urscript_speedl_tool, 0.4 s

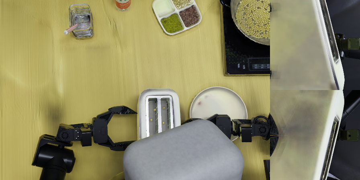R 159 1047 66, -98 18 2, -2 -24 97, 0. L 16 1050 66, 98 19 8, 3 24 -97, 92. Camera 1143, 0 98 18, 100 0 0

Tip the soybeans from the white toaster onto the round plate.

speedl(in_tool([-0.001, -0.005, -0.019, 0.01, 0.02, -0.01]), a=5) # right
rq_move(255) # right
speedl(in_tool([0.006, 0.006, 0.018, 0.00, 0.04, 0.00]), a=5) # left
rq_move(0) # left
